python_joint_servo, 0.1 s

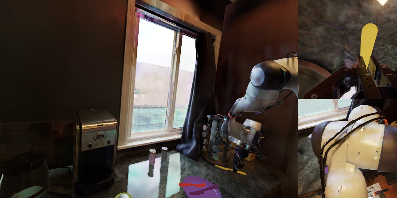R joints -6 18 -34 -139 44 152 -113, 368 -318 37, 13 7 -99, -58 81 -1, 15. Camera 41 577 528, 86 -51 -10, -50 -86 8
arm.servo_j([-0.105, 0.320, -0.586, -2.425, 0.760, 2.656, -1.981])
arm.gripper.move(0.015)

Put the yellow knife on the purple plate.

arm.servo_j([-0.077, 0.276, -0.614, -2.438, 0.724, 2.617, -1.932])
arm.gripper.move(0.000)
